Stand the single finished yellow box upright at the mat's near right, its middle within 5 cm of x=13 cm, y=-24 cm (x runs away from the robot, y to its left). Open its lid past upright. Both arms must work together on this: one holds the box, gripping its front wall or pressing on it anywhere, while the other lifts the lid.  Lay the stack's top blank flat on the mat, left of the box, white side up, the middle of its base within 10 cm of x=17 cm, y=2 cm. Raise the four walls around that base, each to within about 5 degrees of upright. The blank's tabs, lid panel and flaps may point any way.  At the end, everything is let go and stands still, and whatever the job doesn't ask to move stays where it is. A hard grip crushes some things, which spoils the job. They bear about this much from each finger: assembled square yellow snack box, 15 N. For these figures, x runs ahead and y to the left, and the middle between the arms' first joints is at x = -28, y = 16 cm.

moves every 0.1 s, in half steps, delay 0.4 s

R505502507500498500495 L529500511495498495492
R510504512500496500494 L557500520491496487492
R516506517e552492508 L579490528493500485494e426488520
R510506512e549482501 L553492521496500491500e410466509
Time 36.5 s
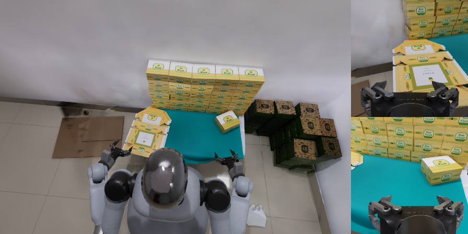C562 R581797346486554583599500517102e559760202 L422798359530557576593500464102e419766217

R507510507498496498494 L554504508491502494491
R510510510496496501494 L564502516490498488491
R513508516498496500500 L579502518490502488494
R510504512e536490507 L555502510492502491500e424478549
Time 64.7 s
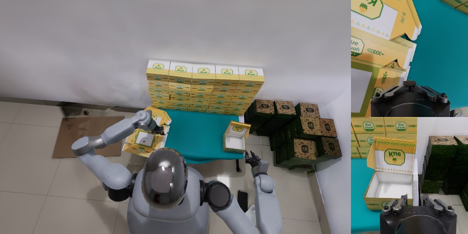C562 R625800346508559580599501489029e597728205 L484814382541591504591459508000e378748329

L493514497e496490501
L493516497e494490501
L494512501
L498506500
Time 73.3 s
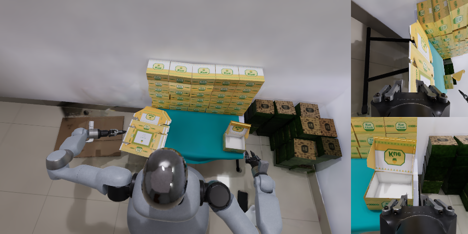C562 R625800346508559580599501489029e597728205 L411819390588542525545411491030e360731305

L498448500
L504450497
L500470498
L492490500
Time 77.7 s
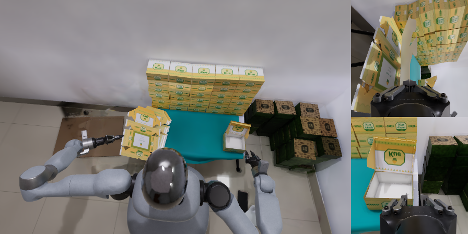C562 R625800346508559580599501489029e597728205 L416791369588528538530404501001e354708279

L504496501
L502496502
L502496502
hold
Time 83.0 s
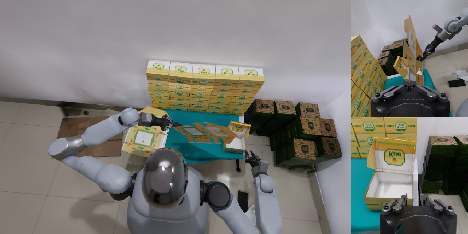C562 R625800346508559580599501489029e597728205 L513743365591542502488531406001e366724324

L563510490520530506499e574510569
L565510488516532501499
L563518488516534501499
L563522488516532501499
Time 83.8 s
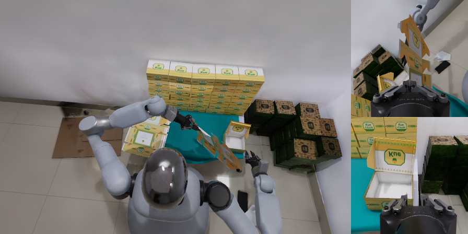C562 R625800346508559580599501489029e597728205 L538746359580555477445553435001e395726354

L538516497508516500499
L532514498508514500499
L536516495510520500499
L541518490511522502499
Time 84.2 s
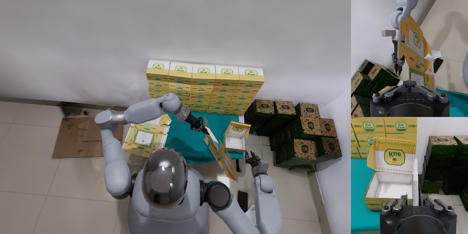C562 R625800346508559580599501489029e597728205 L551750355572559464431559458001e412727362

L521512502507510503499
L515514505
L513520504
L514520499500502500499
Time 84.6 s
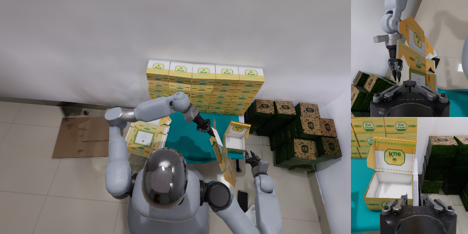C562 R625800346508559580599501489029e597728205 L559753353567561458426562473001e423726366

L512518500
L511514502
L508514500
L508512500
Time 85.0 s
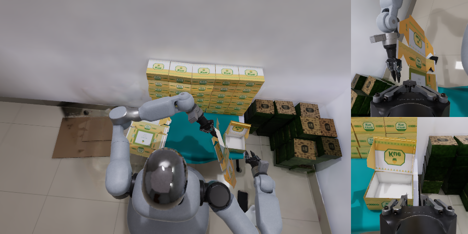C562 R625800346508559580599501489029e597728205 L562755353565563458425562477001e428725367

L508514500
L508512500500502500499
L504510501e505488503
L503506504e500486502
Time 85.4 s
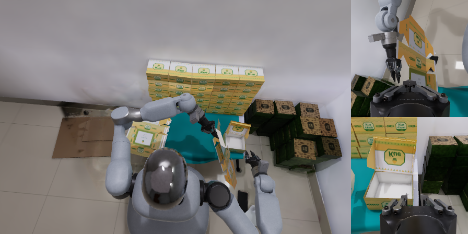C562 R625800346508559580599501489029e597728205 L564757353565563457425562478001e430726367

L499504506
L499504504
L500504502
L500504502
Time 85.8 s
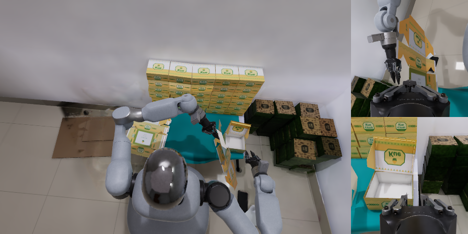C562 R625800346508559580599501489029e597728205 L566759352565563456425563479001e431726367

L500502502
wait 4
L472514505500498500499
L447526510500496500499
L447528508
L445520500500498500499
L435514500
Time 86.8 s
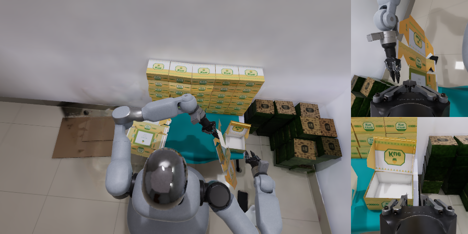C562 R625800346508559580599501489029e597728205 L565760353565563457425563478001e430725367

L442512503
L443512501500498500499e451522479
L435514500e444526472
L443512501
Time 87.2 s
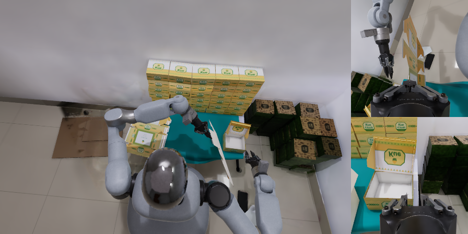C562 R625800346508559580599501489029e597728205 L554764356566563459426562476001e419728364

L445516500502498502499
L439522501
L445520502
L449526501502498500499e455522468
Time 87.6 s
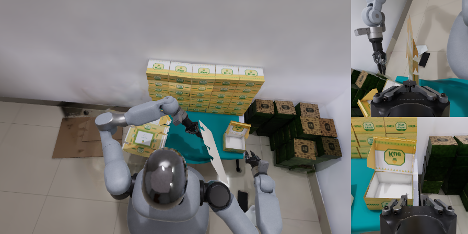C562 R625800346508559580599501489029e597728205 L541767357567563460426562475001e407731359

L443534503502496500499e452524460
L449530500
L451530501502498500499
L447538502504498501499
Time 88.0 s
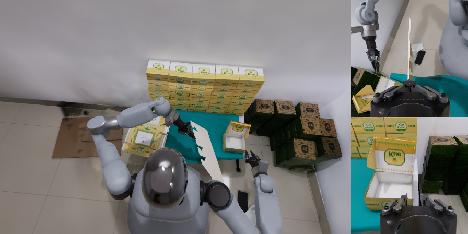C562 R625800346508559580599501489029e597728205 L532771358567564461426562475001e399732355

L454536503
L459540500500498500499
L456548502502496500500e470524461
L459546500e475524464
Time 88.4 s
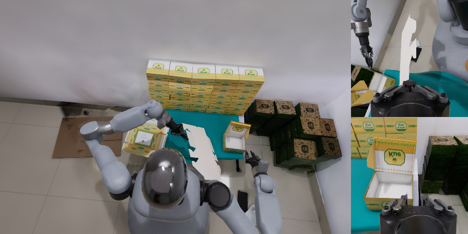C562 R625800346508559580599501489029e597728205 L520778359568565465427563474001e389736347

L467544498502498500499
L467552500504498501499
L469550500
L475552497504498501499
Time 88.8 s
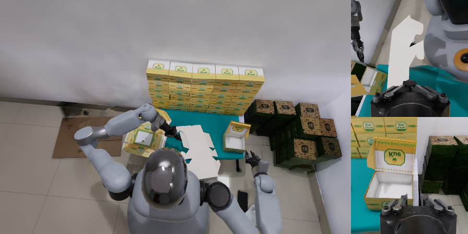C562 R625800346508559580599501489029e597728205 L511786360568566467427563474001e383738341

L474562501506496501499e485526466
L478554494504496501500e488526470
L487554496505496503500
L486560501507496507500
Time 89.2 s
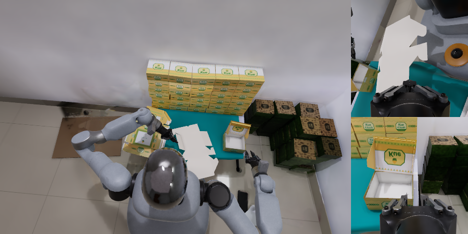C562 R625800346508559580599501489029e597728205 L504797361568567470427563475001e379741335

L487556498506498511500
L491546498503498516500
L503494504495500515499
L507452507488500514499
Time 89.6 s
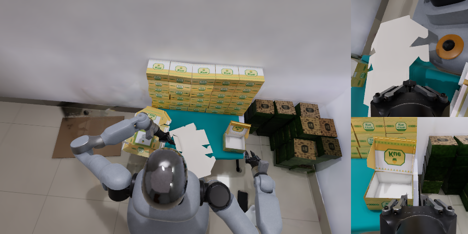C562 R625800346508559580599501489029e597728205 L500809361567570475426563476001e377745330

L511442514492500510499
R469496498498488500495 L517440515495500507499
R440490495498476500495 L523436514494500509499e531490537
R440488493498476500494 L523440514497500507499e529488535
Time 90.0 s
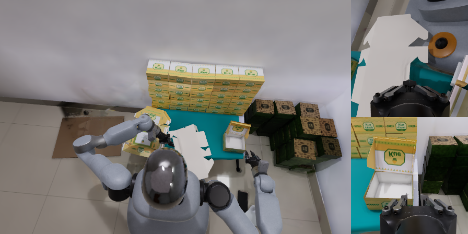C562 R625800346508559580599501489029e597727205 L500813360560575474420555474001e379746332

R442488493498476498494 L529442515500500502499
R431486493498472498494 L533442514499500504499
R438488494498476498494 L533446512
R440490493498476498494 L538450517
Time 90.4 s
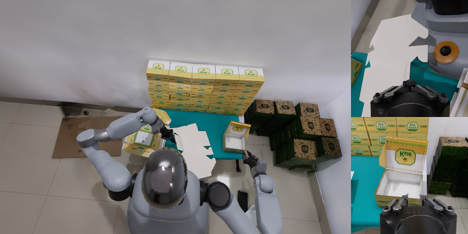C562 R620799345501560580600501497026e598726205 L502802362555578470417548471001e384743339

R431488493496472501494 L546452518e536460542
R440488495498476500494 L545456514e534454540
R442494503498476498495 L536468516
R430498509496470499495 L539474515
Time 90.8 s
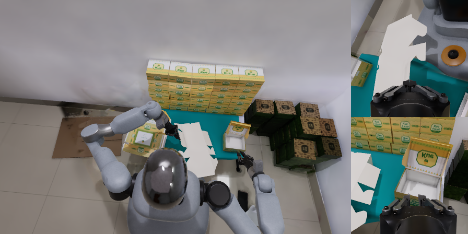C562 R608796344488561578599501515019e598721204 L509791364554578469416546471001e390740346

R449498510498476498495 L529480511
R460510524500486498495 L500512502e499482504
R457520541498490500495 L481540497e478492490
R455520541498490500500 L476548492502502502499
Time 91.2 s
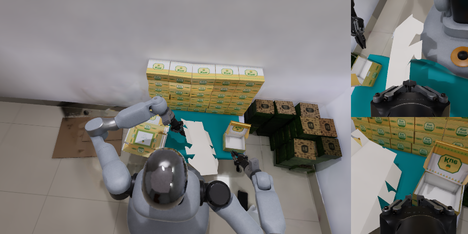C562 R596795343474562574595501532012e601717206 L517783367554578469416546471001e396734353

R462524546500490498500 L473546485502502498499
R465530551498490500500 L466544482503500495499
R462530556498488500500e553510588 L460550481
R466532557498490498500e550504594 L470552481504502497499
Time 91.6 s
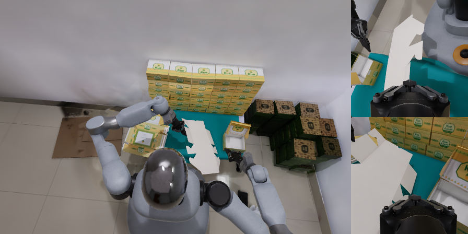C562 R585797350465564569589501545000e611718216 L519786368554579470416547471001e397732354

R464530558500490498500 L477558484506502497499
R464530558500490498500 L479560484506500499499
R466534555498490498500 L483552485
R468536555498488498500 L487546486502500500499
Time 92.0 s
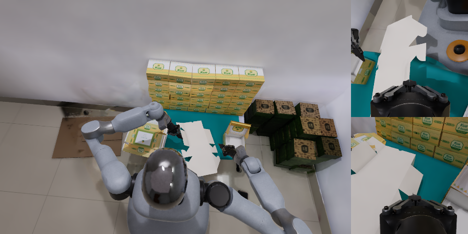C562 R577802360460565565586501551000e621718232 L512795366556578472418549472001e390735348

R469536553498488498500 L490544490504500497499e490528480
R486526531497494496500 L492528489e493522485
R492530522 L499520492
R492534524 L500522500
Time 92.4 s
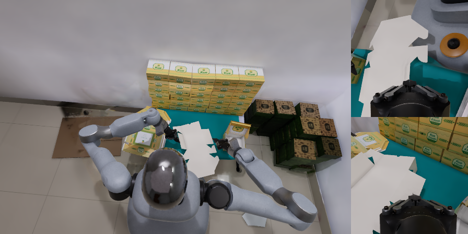C562 R570808372456565562582501557000e629714254 L509806364557579476418551474001e386739344

R490536524498498500500 L498528498
R496528513 L497518496
R500522510 L500508498
R498520513 L498506498
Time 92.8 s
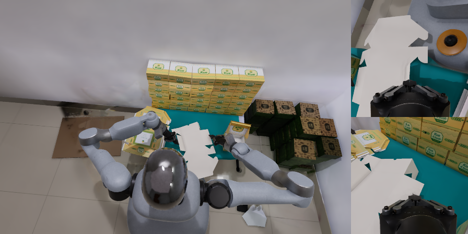C562 R566812380454565561580501560000e631707274 L507812363558578477419552475001e385742341

R498518513 L498506498
R500516510 L498506498
R502512510 L498506498
R501512508 L498506498
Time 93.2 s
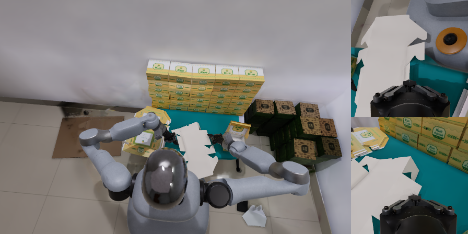C562 R564817383454566560580501560000e631705284 L507815363558578477419553475001e385743340

R500510508 L498506498
R500510508 L498506498
R500510508 L498506498
R503508506 L498506498
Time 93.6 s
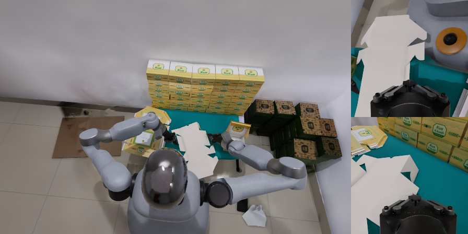C562 R564820385454566559580501560000e630705289 L507815363558578477419553475001e385743340

R502504502 L498506498
L498506498
L498506498
L498506498
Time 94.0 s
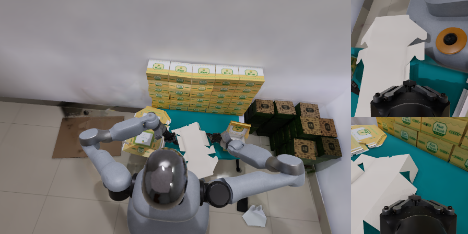C562 R563821387454566559580501560000e629706292 L507815363558578477419553475001e385743340

L498506498
L498506498
L498506498
L498506498498500502519
L498506498498500502519
L500504498500500502515
L500500500500500500505
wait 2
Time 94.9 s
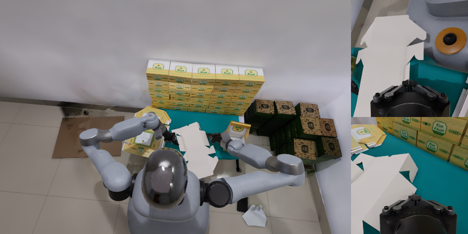C562 R563822387454566560580501560000e629706293 L507815363558578476419552475009e385743341

hold
L500498498510498490500
L499496496520494478500
L497494484521494474500
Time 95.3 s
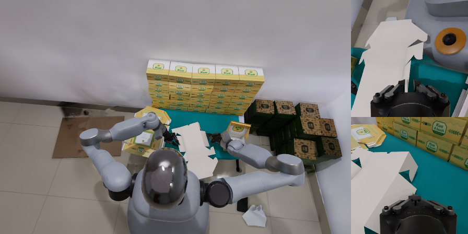C562 R563822387454566560580501560000e629706293 L507815363557578476418552475019e385744340

L501494482519496474500
L508502486512498486500
L513510491
L518508501
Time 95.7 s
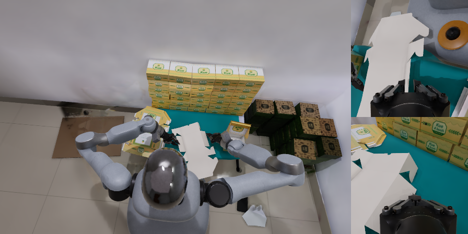C562 R563822387454566560580501560000e629706293 L507816364565574486425562478019e381744335

L509506502
L505508503
L507508503
L509510502
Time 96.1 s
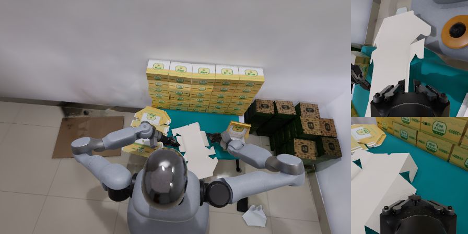C562 R563822387454566560580501560000e629706293 L508816362572569492431570482019e376746329

L509510502
L509510502
L506506501
L502502502500500498489
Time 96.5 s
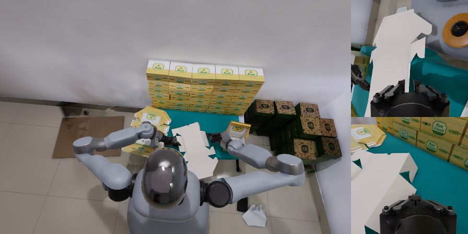C562 R563822387454566560580501560000e629706293 L510818362572569492431570482019e378747330

L502500502500500498489
L500502500500500500493
hold
hold
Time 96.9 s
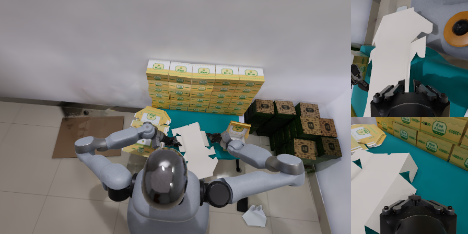C562 R563822387454566560580501560000e629706293 L511819362572569492431570482018e379748330

hold
hold
hold
hold
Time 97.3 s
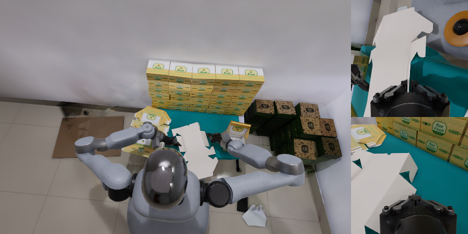C562 R563822387454566560580501560000e629706293 L511819363572569492431570482008e379748330

hold
hold
hold
L500500500500500500492
L500500500500500500492
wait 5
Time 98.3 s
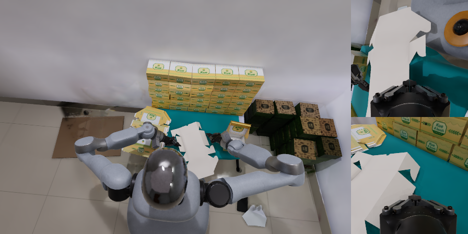C562 R563822387454566560580501560000e629706293 L511819363572569492431570482002e379748330

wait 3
R481478496
R462454491
R460458495
R460476495
R457492490
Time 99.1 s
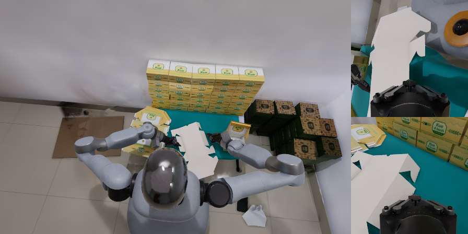C562 R563821387454566560580501560000e629706292 L511819363572569492431570482002e379748330

R459498487 L494490499498500502499
R473504489 L485480499497502505499
R484510493 L484472503495502505499
R482512493 L485472505495500505499
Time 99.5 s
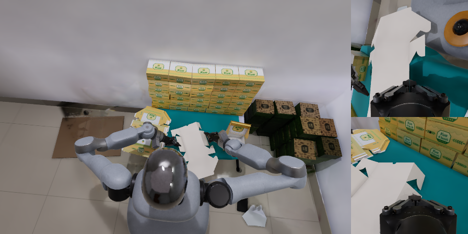C562 R557816386455566560580501559000e630705290 L511819363572569492431570482002e379748330

R480514492 L484476503495500505499
R478516492 L482480501495498505499
R478520492 L482486501497498507499
R478520492 L486492503499500506499
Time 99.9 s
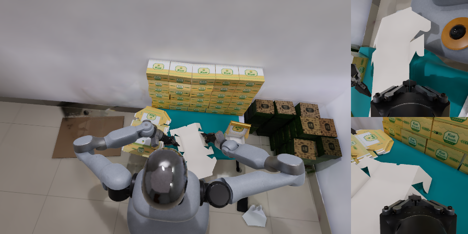C562 R553817385454566560580501560000e629705293 L508816362569571488428567480002e378746331

R486516492 L492494501499500504499
R487514494 L494496501
R489512496 L494496501500500502499
R489510494 L494498499
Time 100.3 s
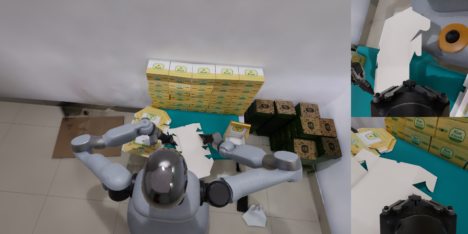C562 R549820384454566560580501560000e628706297 L504814362566574486425563477002e377743331

R491508496 L496498501500500502499
R489508496 L496498501
R489508496 L498496500498500502499
R491508498 L498498498
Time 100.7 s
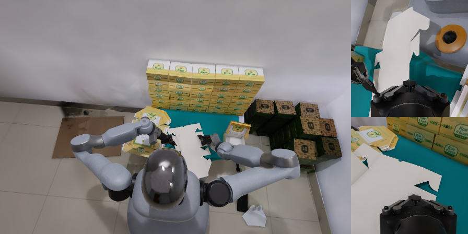C562 R547822383454566560580501560000e627707300 L503813362565575486424561477002e377742332

R496506499 L498498500
hold
hold
hold
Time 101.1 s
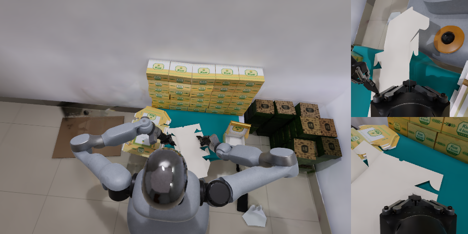C562 R545824382454566560580501560000e626708302 L502813361563576485423560477002e377742332

hold
L509470502499500506499
L518442507498500513499
L522448508
L524452510501500504499
L528448509498500509499
